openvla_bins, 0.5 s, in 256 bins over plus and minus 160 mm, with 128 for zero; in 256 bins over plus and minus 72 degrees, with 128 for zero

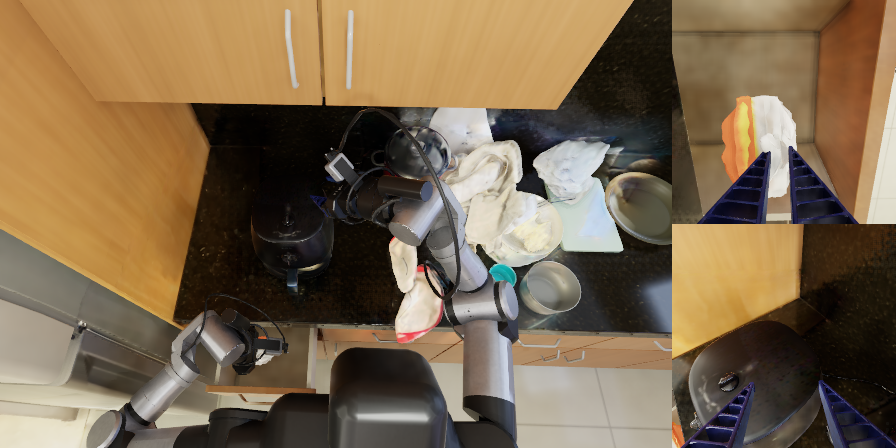R -34 -84 908, -70 -24 67, 59 -73 36, 60. L -230 376 1126, 18 45 88, -2 89 -45, 18. Camera 1122, -1 -44 -90

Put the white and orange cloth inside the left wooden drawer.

128 128 128 128 128 128 149 128 139 150 128 128 128 0
